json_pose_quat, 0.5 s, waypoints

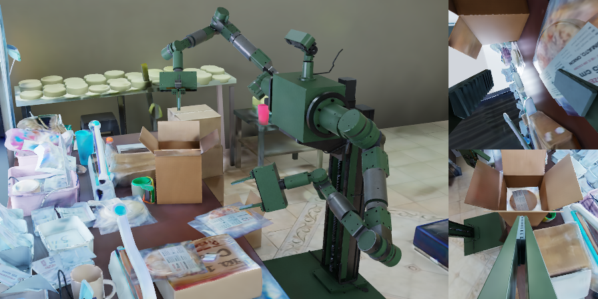R 425 -287 317, 18 62 -77, 96 -28 0, 0. L 347 193 118, 77 -53 -36, -21 33 -92, 85. Camera 946 1676 868, -32 -88 -34, -94 34 0
{"right": {"position": [0.425, -0.287, 0.317], "rotation": [0.207, -0.752, -0.563, -0.273], "gripper": 0.000}, "left": {"position": [0.347, 0.193, 0.118], "rotation": [0.302, -0.326, 0.758, -0.478], "gripper": 0.085}}

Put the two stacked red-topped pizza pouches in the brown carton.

{"right": {"rotation": [0.206, -0.752, -0.563, -0.273]}, "left": {"position": [0.281, 0.222, 0.083], "rotation": [0.339, -0.360, 0.641, -0.587], "gripper": 0.086}}
